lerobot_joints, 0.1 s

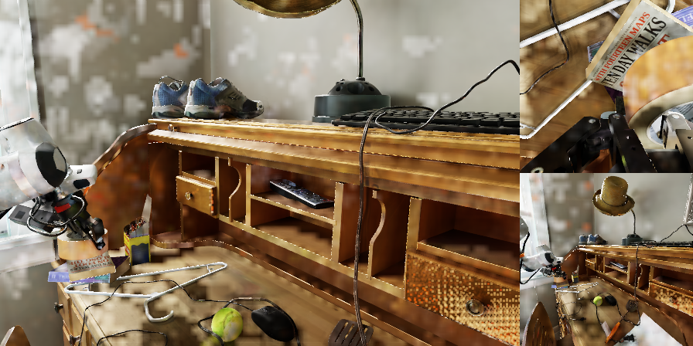R joints -1 31 13 -117 -52 171 51, 660 187 111, 44 4 -90, -13 99 -1, 24. Camera 236 -655 453, 78 59 -18, 61 -80 1
{"j1.pos": -0.8, "j2.pos": 31.2, "j3.pos": 13.0, "j4.pos": -116.6, "j5.pos": -51.9, "j6.pos": 171.0, "j7.pos": 51.1, "grip.pos": 29}

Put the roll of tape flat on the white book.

{"j1.pos": 0.5, "j2.pos": 34.6, "j3.pos": 11.2, "j4.pos": -113.2, "j5.pos": -53.3, "j6.pos": 173.3, "j7.pos": 51.0, "grip.pos": 0}
